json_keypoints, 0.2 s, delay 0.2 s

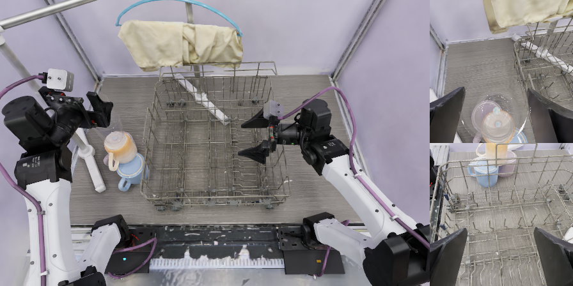R 238 -84 268, 15 98 -14, 99 -15 6, 88. L 308 327 356, 97 -15 -18, -15 -99 -2, 82. Camera -112 -6 856, 50 1 -87, -1 -100 -1
{"right": {"points": [219.4, -201.8, 284.7, 184.6, -76.7, 264.3, 290.8, -92.3, 270.9]}, "left": {"points": [190.8, 344.4, 376.9, 299.8, 276.4, 354.6, 315.3, 377.1, 356.6]}}

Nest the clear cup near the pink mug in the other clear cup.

{"right": {"points": [219.4, -201.9, 284.6, 184.1, -76.7, 264.2, 291.3, -92.4, 270.8]}, "left": {"points": [186.7, 343.5, 350.5, 296.6, 295.7, 319.3, 305.8, 356.2, 318.7]}}
